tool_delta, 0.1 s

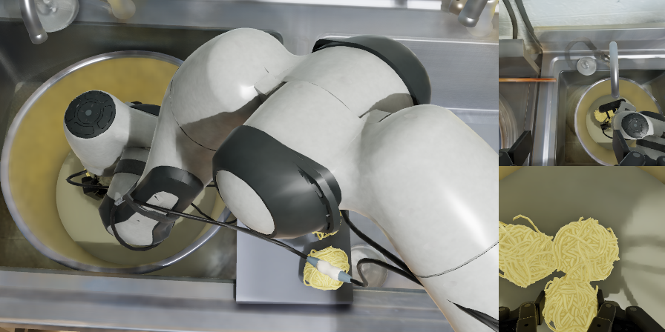R -204 1157 431, 0 100 7, 97 -2 24, 54. L -359 565 399, 1 89 46, 100 2 -6, 89. Camera 950, 0 92 38, 100 0 0

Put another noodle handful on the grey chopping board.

R499501499500500500461 L500500500500500500501
